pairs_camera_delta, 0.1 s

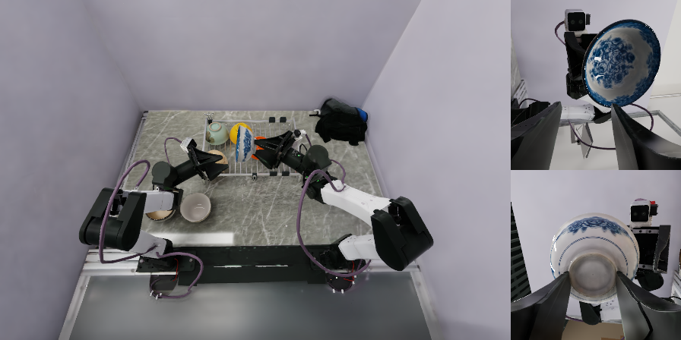R 10 -74 696, -83 -54 17, -18 53 83, 49. L -114 -29 729, 87 -48 9, -19 -51 -84, 54. Camera 855, 2 -51 -86

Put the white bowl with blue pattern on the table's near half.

R: position x=+0 y=-1 z=-4 rotation rx=+0.9 ry=-0.5 rz=+0.2 grip=-15 | L: position x=+0 y=+1 z=+0 rotation rx=+0.1 ry=+0.0 rz=+0.0 grip=-1
